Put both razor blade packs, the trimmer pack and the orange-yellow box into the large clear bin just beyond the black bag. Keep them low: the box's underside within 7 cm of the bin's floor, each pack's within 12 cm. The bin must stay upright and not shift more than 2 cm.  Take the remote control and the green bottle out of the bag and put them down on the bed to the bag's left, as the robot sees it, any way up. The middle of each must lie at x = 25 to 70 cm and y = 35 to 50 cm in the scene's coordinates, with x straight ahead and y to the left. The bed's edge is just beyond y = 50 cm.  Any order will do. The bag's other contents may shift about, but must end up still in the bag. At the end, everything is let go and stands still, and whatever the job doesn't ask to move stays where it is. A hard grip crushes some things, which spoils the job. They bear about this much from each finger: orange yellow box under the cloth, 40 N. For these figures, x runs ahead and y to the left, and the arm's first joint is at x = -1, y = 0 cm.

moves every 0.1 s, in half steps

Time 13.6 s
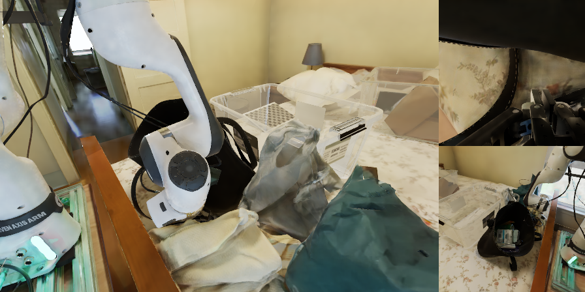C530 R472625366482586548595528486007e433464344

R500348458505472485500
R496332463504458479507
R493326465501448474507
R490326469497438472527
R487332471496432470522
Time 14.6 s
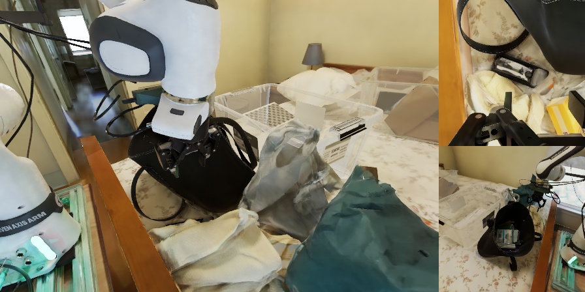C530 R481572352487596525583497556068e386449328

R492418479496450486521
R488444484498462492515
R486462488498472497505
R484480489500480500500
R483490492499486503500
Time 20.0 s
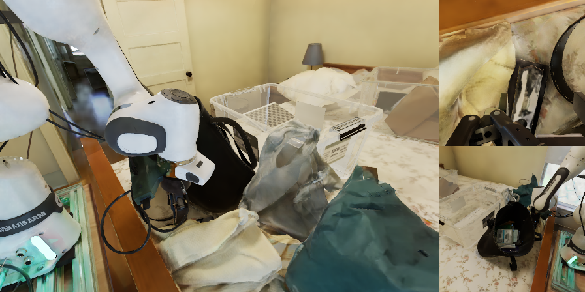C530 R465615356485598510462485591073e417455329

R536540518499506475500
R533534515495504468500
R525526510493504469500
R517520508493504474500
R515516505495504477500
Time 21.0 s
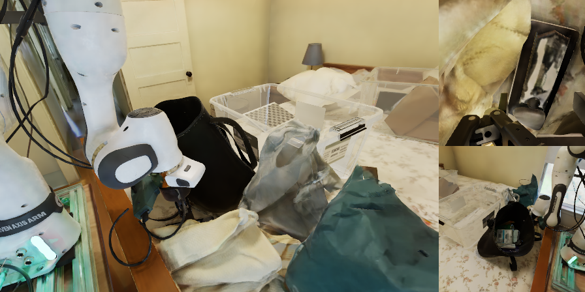C530 R474625359518598507461500592073e431463347

R517534501494504487500
R516540500495504491500e536550581
R518542499496502493500
R522542501497502495500
R522536501495504496500
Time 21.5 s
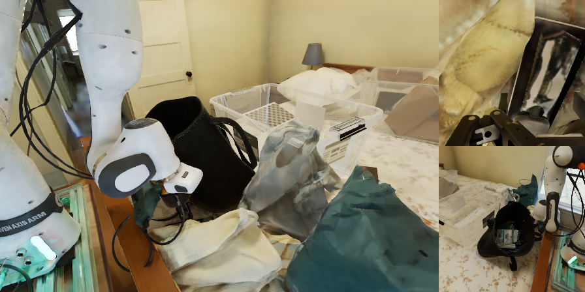C530 R475631359523597505461504592073e436470359

R520530502496504498500
R516520504
R513512506
R512504504
R510502505
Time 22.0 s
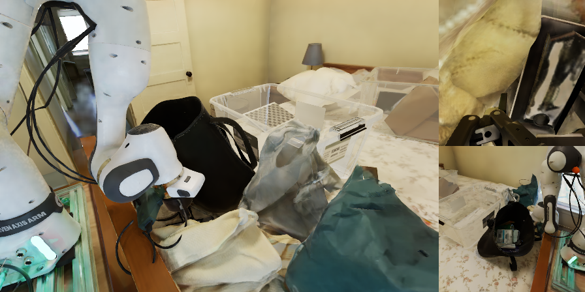C530 R476634358523597504461506592073e439473363

R510500505
R510500505
R509500506
R506502506
R502502503
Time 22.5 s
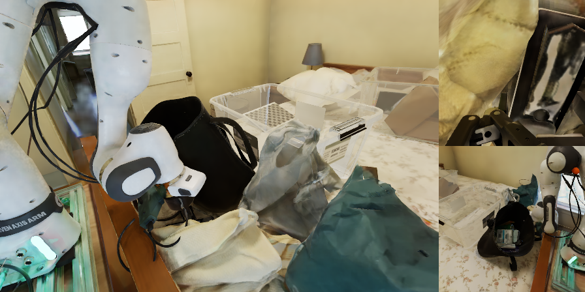C530 R478634359524597503463506593073e439474364

hold
hold
hold
R500498500500500500460
R498498501500500500460
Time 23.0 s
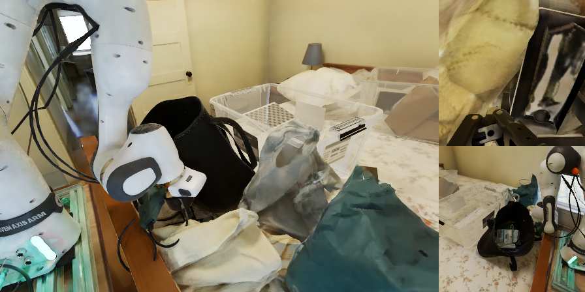C530 R478634359524597503463506593064e439474364

R498498501500500500460
R495502496499500503460
R492500495499500503460
R492500495499500503460
R492500495499500503460
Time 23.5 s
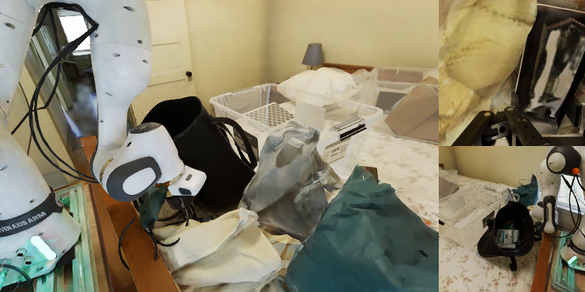C530 R478633360525597504463506593051e438474364

R492500495
R494500494
R494500494
R494500494
R490492492499500505490
R488484491498500508490
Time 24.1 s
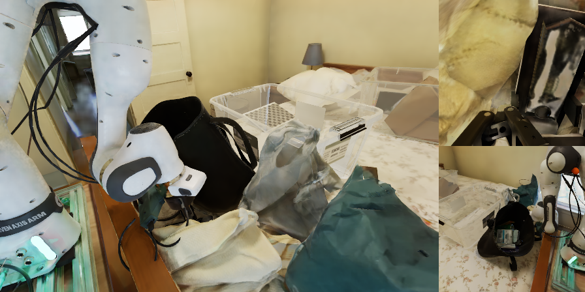C530 R478633359524597504463505593051e438473363

R481472488497502511490
R481460488498502513490
R480444491500502516490
R481430495501502518490
R486422497502504515490
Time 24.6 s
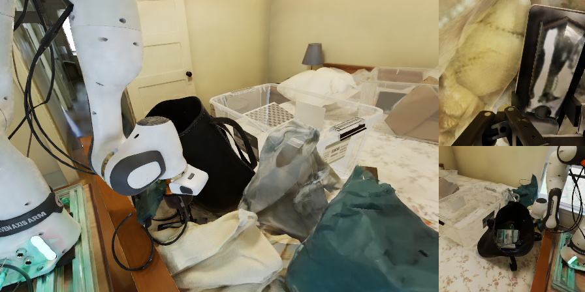C530 R473630357513599502463503593051e434466351

R494416494500504512490
R498414492499504510490
R493416492497502511490
R493410488496502509490
R494406483497500507490
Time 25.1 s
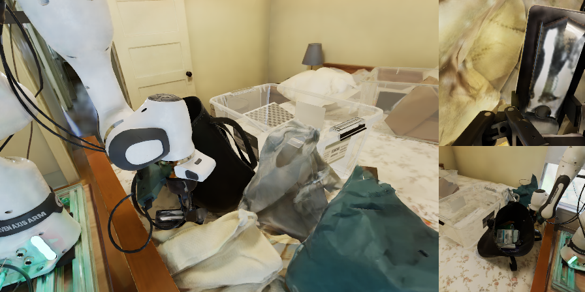C530 R475617356504600502468500595051e421456335

R505400478497500502490
R517398471493500497490
R519416474494500494490
R518432480495500496490
R509458492
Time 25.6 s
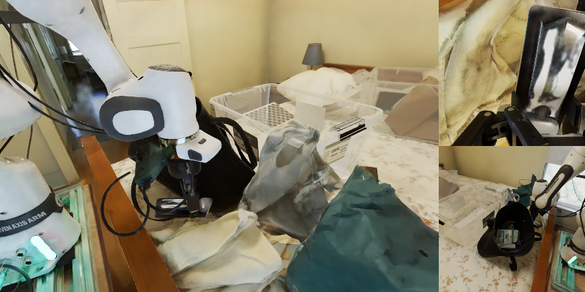C530 R479603351505600499471502596051e405451337

R504474500
R500484504
R500488507
R500490507
R501490506
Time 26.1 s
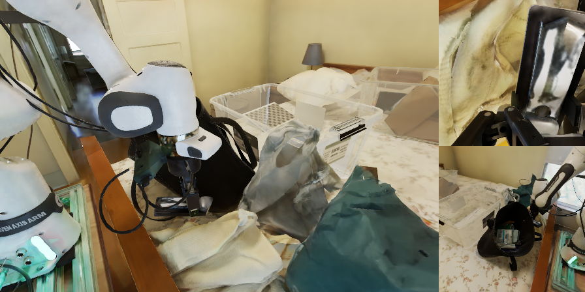C530 R479602351505600499471503596051e403450338

R501490506
R502490503
R503494501
hold
hold
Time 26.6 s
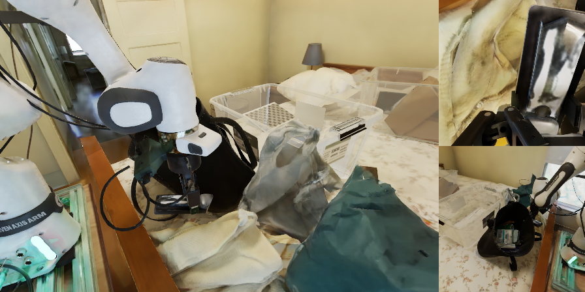C530 R479601351505600499470503595051e401450338

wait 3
R504498502e502500499
R518490503e503500498
R538474505499498503490e505500497
R558454507500496504490e506502494
R577434507501496509490e509502492
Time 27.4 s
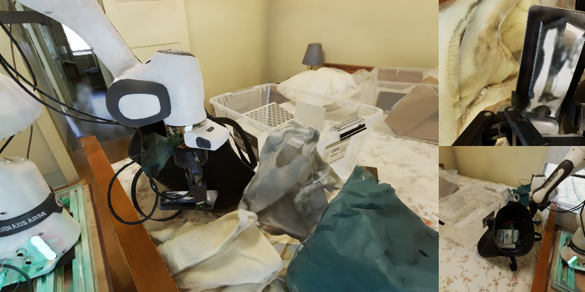C530 R484596351503600498469503595051e401450338

R589414507502494511490e511502491
R597394509505494511490e515502491
R598380508506494513490e517502490
R594366508506492513490e522504489
R586356506507492515490e524504490
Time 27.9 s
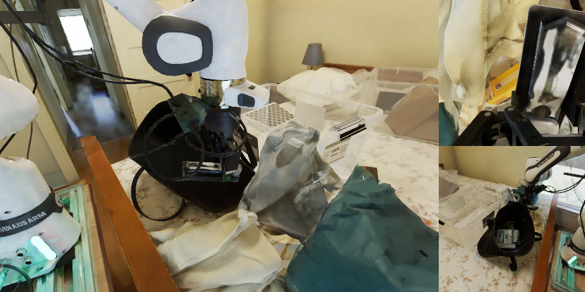C530 R500574352496600500465499594051e401450337

R574350506507490515490e527506491
R563350504507490515490e531506493
R551354504507490515490e532506495
R540364501507490515490e535506495
R533378501506492513490e536508497
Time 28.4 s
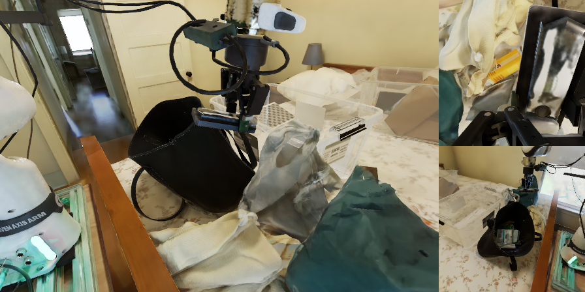C530 R508543352488599504459491591051e402450336

R528400499505492511490e538508498
R523426500503494510490e537508499
R523456500502496508490e537508499
R522484501501500506490e535508500
R521504499
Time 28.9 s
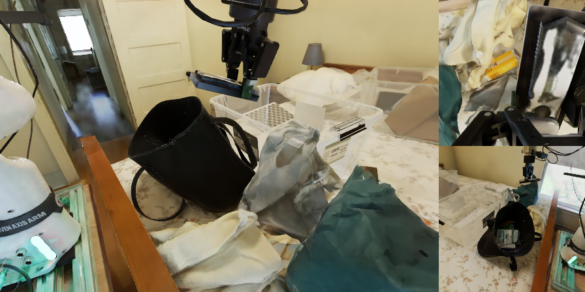C530 R509528352484599505455488589051e403450336

R521512499
R518514499
R518512499
R515510498
R515508498
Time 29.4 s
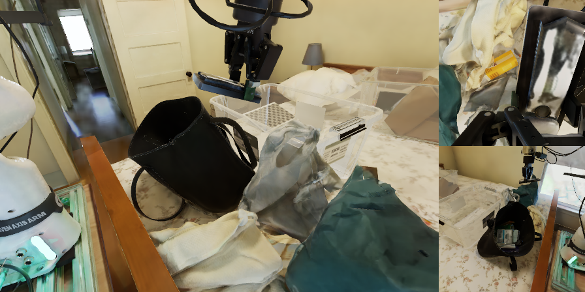C530 R510529352483598506456487589051e405451336

R511506498
R507504500
hold
hold
R497498499
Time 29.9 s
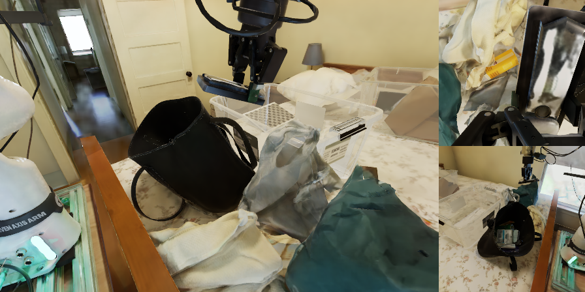C530 R511530352482598506456487589051e407451336

R496498498
R496498498
R496498498
R496498498
R496498498
R496498498
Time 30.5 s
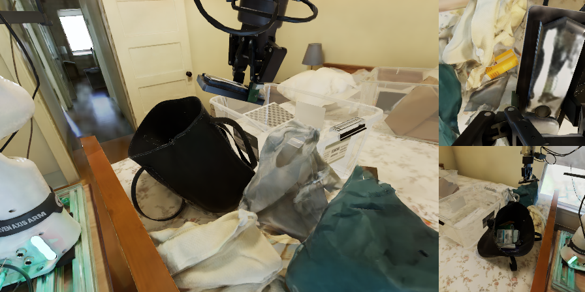C530 R511530352482598506456487589051e407451336

R496498498
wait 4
R499504498
R499504498
R497504499
R503506512
R507508524501498497490
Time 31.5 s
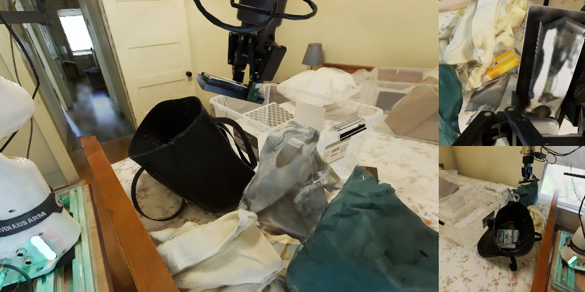C530 R511530352482598506456487589051e407451336

R525512560500498496490
R542516592498498492490
R565524629498496489490
R584528653497496488490
R597532663498494485490
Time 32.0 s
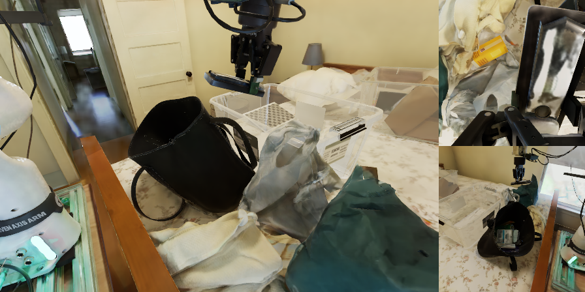C530 R515532370487599503454491588051e411453339

R605536665498496485490
R610542662498496485490
R616544659499496487490
R620552659499496487490
R621556660502496487490
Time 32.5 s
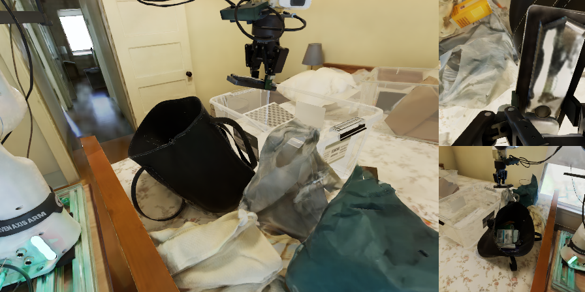C530 R529539399495600499450498587050e426460348

R620568654502498487490
R617576646503498489490
R610596627502498492490
R604610613503498493490
R596632592504500495490
